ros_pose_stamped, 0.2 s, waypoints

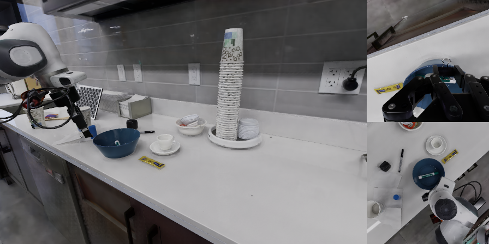R 408 79 109, 22 -11 -97, 35 94 -2, 32. Camera 121 -549 347, 77 54 -33, 57 -82 -3
pose: {position: {x: 0.4083, y: 0.0792, z: 0.1091}, orientation: {x: 0.176, y: 0.976, z: -0.034, w: 0.120}}
gripper: {position: 0.0319}

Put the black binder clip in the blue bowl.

pose: {position: {x: 0.4370, y: 0.0720, z: 0.1317}, orientation: {x: 0.200, y: 0.977, z: -0.012, w: 0.069}}
gripper: {position: 0.0000}
